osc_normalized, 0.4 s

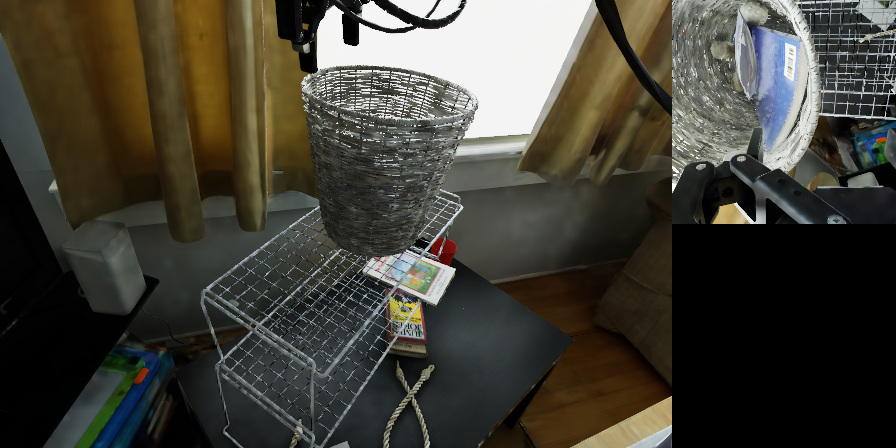R 495 251 731, 11 -15 -98, -55 81 -19, 87. Camera 8 435 858, 74 -31 -60, -35 -93 5

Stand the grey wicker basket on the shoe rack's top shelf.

[-0.005, -0.001, 0.000, -0.003, -0.005, -0.001, -1.00]
